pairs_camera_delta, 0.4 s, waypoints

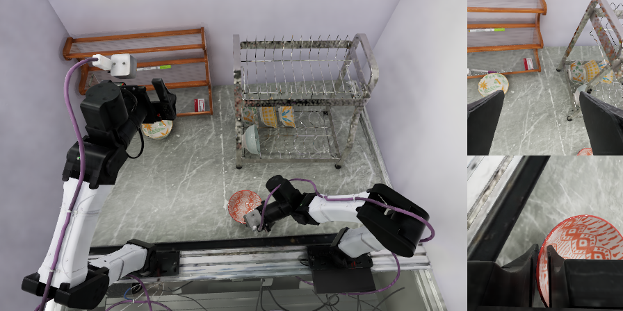R 47 224 948, -82 46 35, -44 -89 14, 12. L -192 -144 693, 17 -74 65, 97 3 -22, 90. Camera 973, -1 -50 -86

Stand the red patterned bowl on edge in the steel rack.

R: position x=+1 y=-1 z=+2 rotation rx=+0.5 ry=+0.9 rz=+0.7 grip=-12 | L: position x=+0 y=+0 z=+0 rotation rx=+0.1 ry=+0.0 rz=+0.0
